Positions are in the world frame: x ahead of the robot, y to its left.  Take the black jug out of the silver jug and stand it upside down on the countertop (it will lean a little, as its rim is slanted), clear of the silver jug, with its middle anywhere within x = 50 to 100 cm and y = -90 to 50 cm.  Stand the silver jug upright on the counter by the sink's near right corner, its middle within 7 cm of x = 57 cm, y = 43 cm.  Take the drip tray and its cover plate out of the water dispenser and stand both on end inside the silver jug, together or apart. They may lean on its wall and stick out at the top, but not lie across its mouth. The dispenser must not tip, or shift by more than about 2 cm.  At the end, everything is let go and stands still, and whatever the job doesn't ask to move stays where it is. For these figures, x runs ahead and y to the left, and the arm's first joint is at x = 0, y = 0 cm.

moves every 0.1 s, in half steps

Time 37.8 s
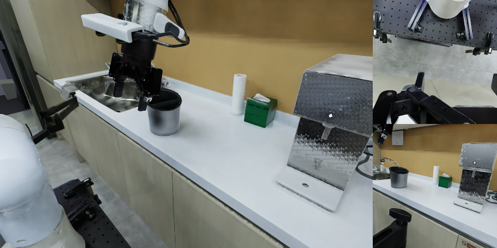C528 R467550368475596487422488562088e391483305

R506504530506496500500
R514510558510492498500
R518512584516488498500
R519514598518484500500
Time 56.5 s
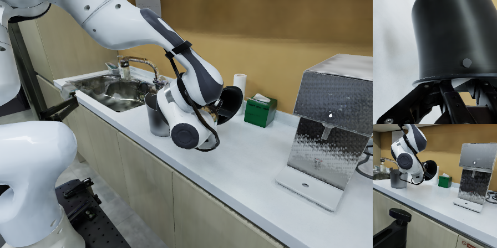C528 R529584436532524592550414505027e426484367

R478526488538484550490
R472532488534484552490
R470536488532484552490
R468536488532486552490
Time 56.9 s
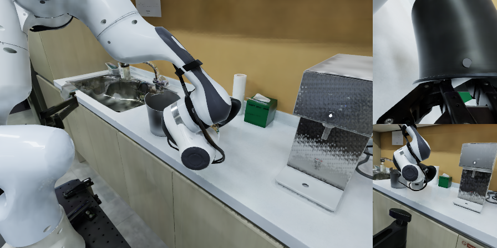C528 R526591434521518596570428498027e433489373

R468532486532488554490e564542532
R466528486532490554490e564540524
R466524486534492554490
R468516488536494554490
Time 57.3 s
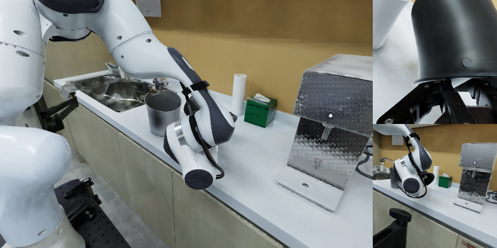C528 R521599432514514598586449495027e441495378

R468516488536496554490
R470514490538498554490
R472514492540502554490
R478510494540506552490
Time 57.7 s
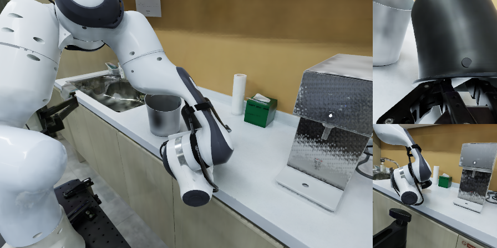C528 R516606430509506599596474493027e448501381

R484506496540508546490e556538500
R490496496536508538490e548528496
R498488496530508526490
R502492494524508520490
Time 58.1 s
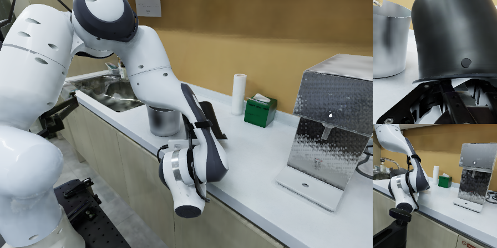C528 R513609430512498599599491488027e453506382

R502496496520506516490
R500500498518506514490
R498506498516504512490
R498510498516504512490
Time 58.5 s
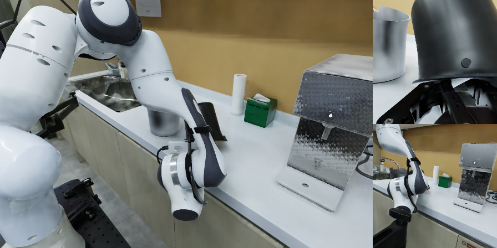C528 R513610430513494599599495486027e455507383

R498510498514504510490
R500508498512502510490
R500508498510502508490
R500506498508502508490
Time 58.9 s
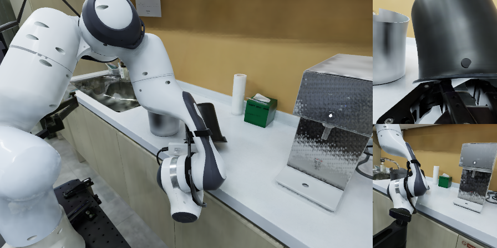C528 R513610430514492599599497486027e456509383

R500506498508502508490
R500506498508502508490
R500506498506502506490
R500504498
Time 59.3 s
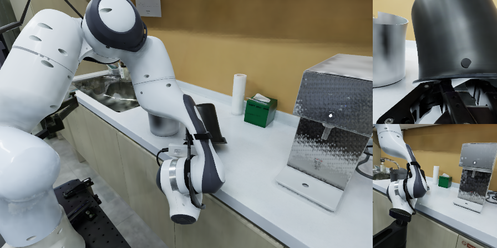C528 R513611430515490598599500485027e457510383

hold
hold
hold
hold
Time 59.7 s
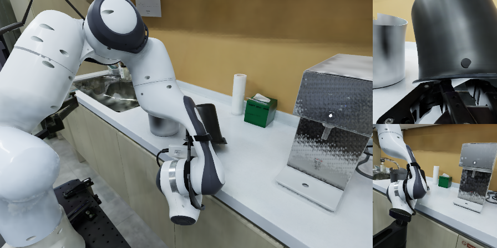C528 R513611430515489598599500485027e458511383

R500502500498500500519
R500502500498500500519
R500502500498500500519
R500494502502500498510
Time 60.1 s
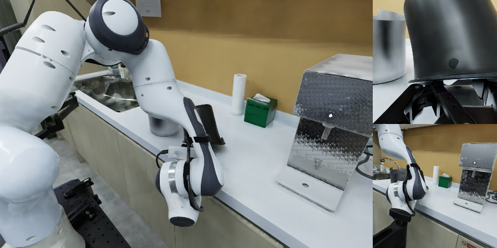C528 R513613430515491598599502485045e458511384

R504484504
R506480504
R506482502
R504484500
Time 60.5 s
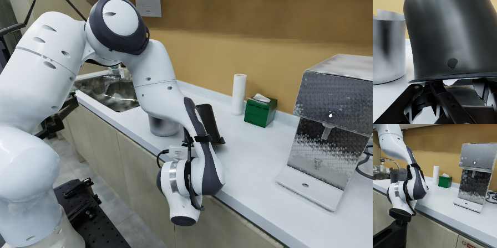C528 R513613430514491599599501486045e458511384

R502486498
R500486496
R500490496
R498492496
